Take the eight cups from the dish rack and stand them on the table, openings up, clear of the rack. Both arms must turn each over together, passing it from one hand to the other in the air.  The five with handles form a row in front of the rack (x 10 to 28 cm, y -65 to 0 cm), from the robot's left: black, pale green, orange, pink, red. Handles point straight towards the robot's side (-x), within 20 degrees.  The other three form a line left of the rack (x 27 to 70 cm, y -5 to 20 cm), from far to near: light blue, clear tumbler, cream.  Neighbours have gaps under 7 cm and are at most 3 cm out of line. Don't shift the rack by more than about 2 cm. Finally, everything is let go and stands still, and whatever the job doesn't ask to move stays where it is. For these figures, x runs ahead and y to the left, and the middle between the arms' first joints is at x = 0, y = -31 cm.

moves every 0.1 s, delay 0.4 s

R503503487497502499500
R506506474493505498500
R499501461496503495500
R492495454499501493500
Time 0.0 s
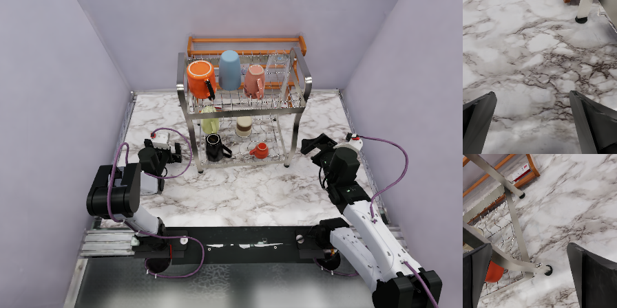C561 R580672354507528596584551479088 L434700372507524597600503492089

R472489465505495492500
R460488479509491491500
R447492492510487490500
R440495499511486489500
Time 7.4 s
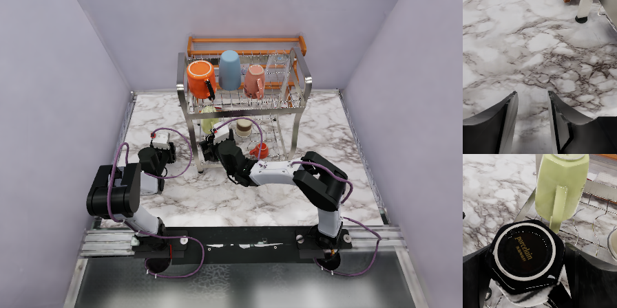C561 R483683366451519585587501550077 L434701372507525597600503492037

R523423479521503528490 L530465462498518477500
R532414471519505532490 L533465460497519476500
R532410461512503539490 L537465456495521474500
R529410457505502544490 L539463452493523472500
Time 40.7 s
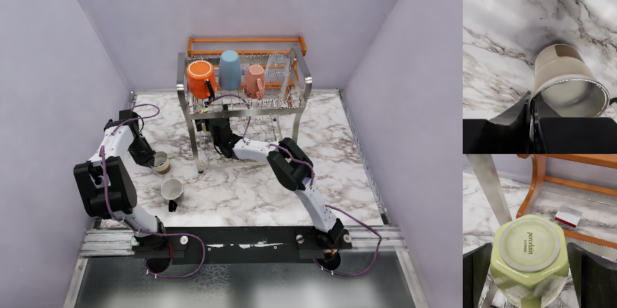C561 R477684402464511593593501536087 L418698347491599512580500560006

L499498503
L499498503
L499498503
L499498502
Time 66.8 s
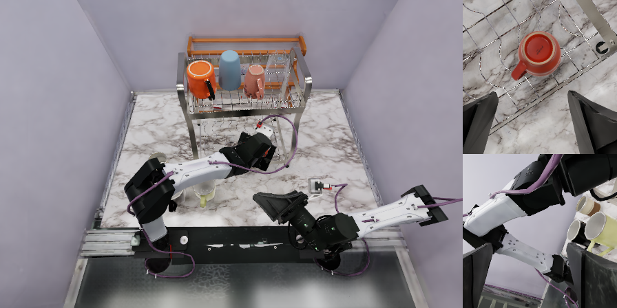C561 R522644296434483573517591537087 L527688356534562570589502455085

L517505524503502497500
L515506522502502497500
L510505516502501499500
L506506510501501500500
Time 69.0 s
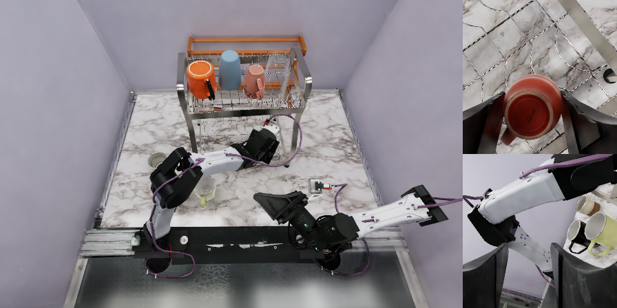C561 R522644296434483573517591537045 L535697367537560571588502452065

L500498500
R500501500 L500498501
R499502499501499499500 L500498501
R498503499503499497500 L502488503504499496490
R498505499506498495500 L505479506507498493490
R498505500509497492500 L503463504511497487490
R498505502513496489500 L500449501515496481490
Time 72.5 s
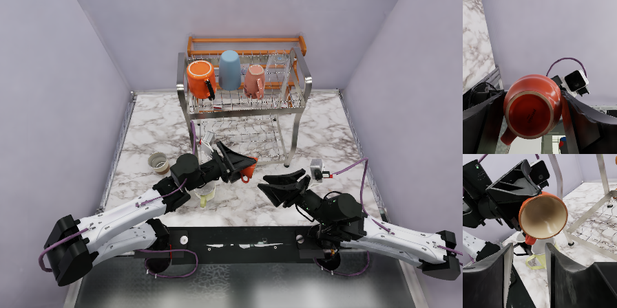C561 R527647309420476556543543580036 L517645323587506550508400498065

R501497500
hold
hold
R500502501 L500498500
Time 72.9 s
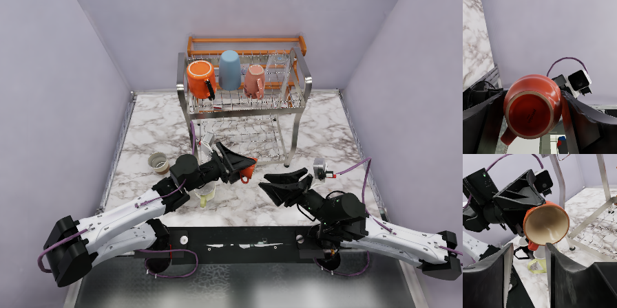C561 R528643309421472555541542581036 L516646322587505549507400499065

R500503501
R499503501
R499503500
R499503500
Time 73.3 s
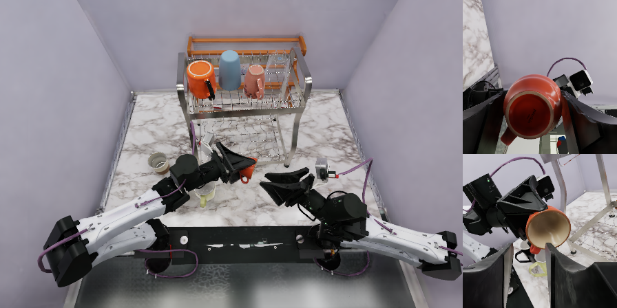C561 R528642309422471555541542581036 L516646322587506549507400499065

R499503500
R499503501
R499503501
R499503501
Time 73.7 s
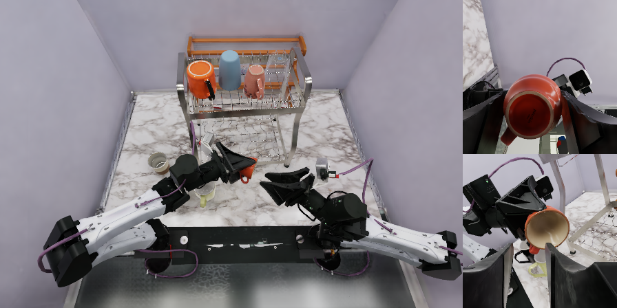C561 R528642309422471555541543581036 L516645322587505550507400498065

hold
hold
hold
R495492499501497502507
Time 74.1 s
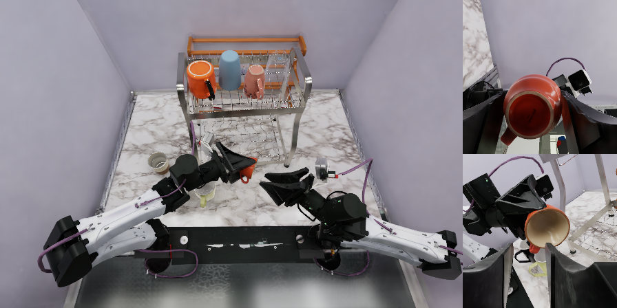C561 R528642309422471555541543581036 L516645322587505550507400498065

R490483499502495505507
R484481502503493505505
R481478503503492506500
R481478504503493507500
R481479503502494507500
R483482503502496507500
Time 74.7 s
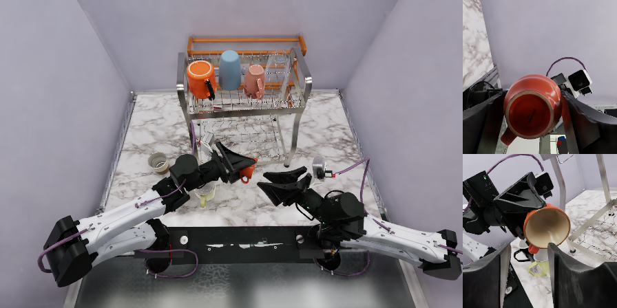C561 R525643310421473554541542581042 L516645322587505550507400498065

R485483505501498506500
R489490505500499504500
R493492503500499503500
R497492501500499503500
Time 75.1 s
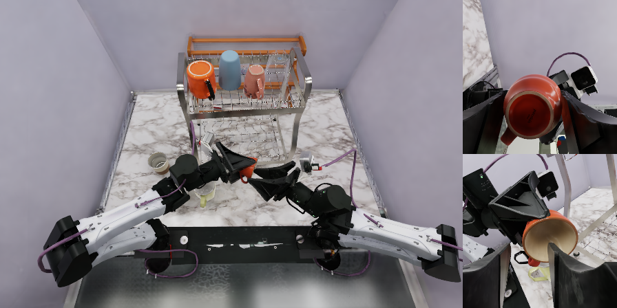C561 R518644313418475551539541582042 L516645322587505550507400498065

R500490500500499504500
R501488499501499504500
R501488499501499504500
R501488499501499504500
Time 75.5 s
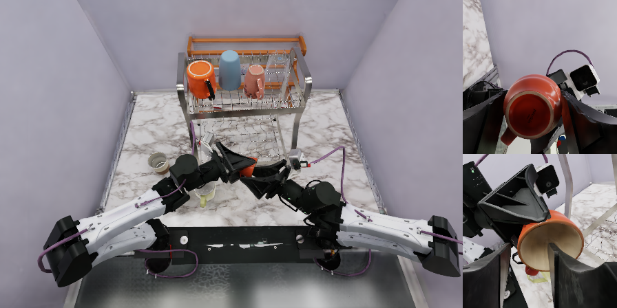C561 R514646314417477551539541582042 L516645322587505550507400498065

R501488499501499504500
R501489500501499504500
R501491500500499503500
R501494500
R500498499
hold
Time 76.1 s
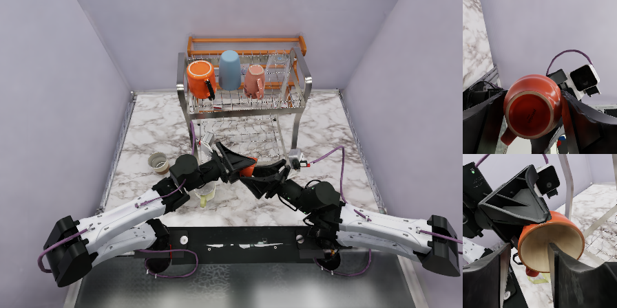C561 R514645314418475551538542582042 L516645322587505550507400498065

hold
hold
R500501500500500499465
R500501500500500499465
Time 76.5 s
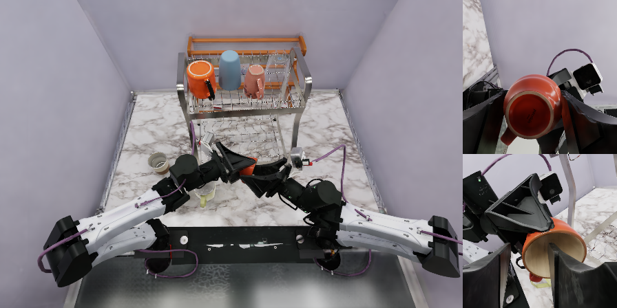C561 R514643314418473550537543583042 L516645322587505550506400498065

R500501500500500500475
hold
hold
hold
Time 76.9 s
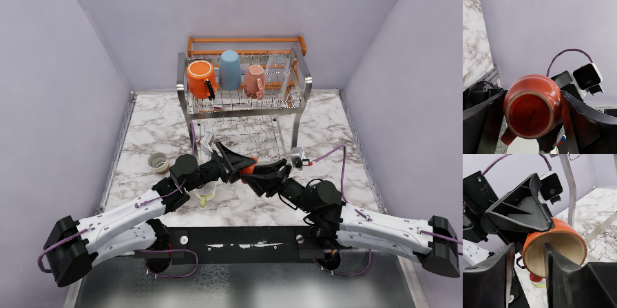C561 R514643314418473550537543583007 L516645322587505550507400498065

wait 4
R501497500501500501493 L500507501498500502524
R502493499502500502493 L500513501497499503524
R502493499502500502493 L499519500495500505523
R501494499 L498525499494500507500
R501494500501500501494 L491527494493501508500
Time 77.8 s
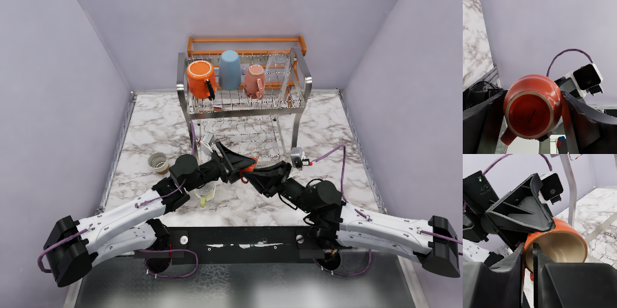C561 R514643314418473550537543583007 L516645322587505550506400499065

R501495500500500500494 L484529489493502508500
R503502501498501495494 L471528482493502508500
R505507502496501491494 L462526477494503508500
R512512502492503484494 L462524478496502508500
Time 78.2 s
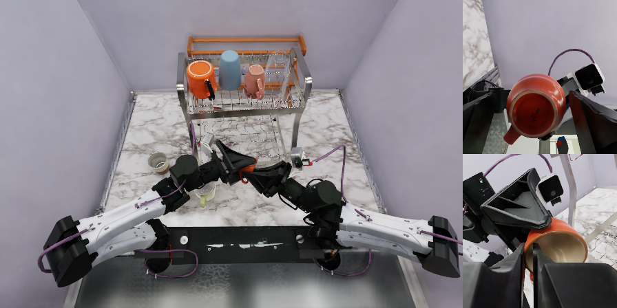C561 R514643314418473550537543583007 L516647322587506550508400500087

R519516503489503479494 L467524481497503508500
R523523503486504474494 L477524486498503510500
R526532504483505471494 L483523490498503510500
R526543502481504467494 L488521493499503511500
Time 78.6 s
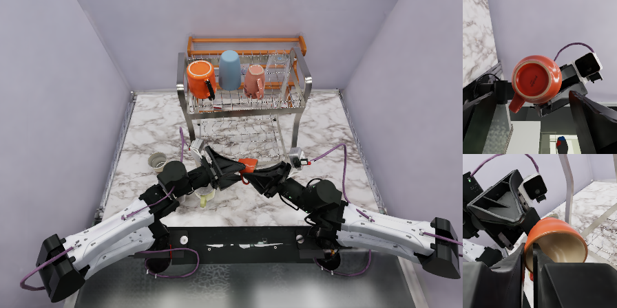C561 R516645315417481552541542581007 L505646317586505551506400499087

R528549501480504465494 L490517493500503510500
R531550501479504464494 L492516495501503510500
R533549501479504463494 L494512495502503509500
R535549501478505462494 L495510496502502509500
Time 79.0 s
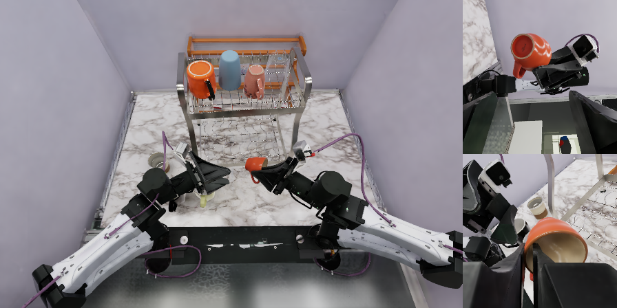C561 R523647316418505557554541573007 L497645313586503551507400495087

R538548500478504461494 L496507496503502509500
R539548500479504461494 L496505497503502509500
R541548501479504461494 L495502498504502508500
R541549501479504461494 L496500498505503508500
